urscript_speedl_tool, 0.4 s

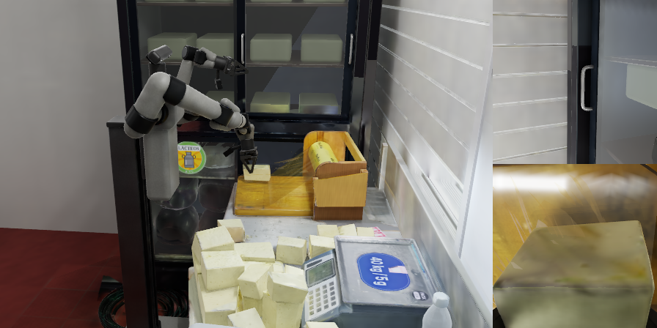R 22 774 2054, 16 97 -19, 12 17 98, 58. L -13 363 2199, 93 29 23, -24 1 97, 89. Camera 857, 0 34 94, 100 0 0

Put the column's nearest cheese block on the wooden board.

speedl(in_tool([0.002, 0.003, 0.017, 0.00, -0.01, -0.01]), a=5) # right
rq_move(136) # right
speedl(in_tool([0.000, 0.000, 0.000, 0.00, 0.00, 0.00]), a=5) # left
rq_move(3) # left
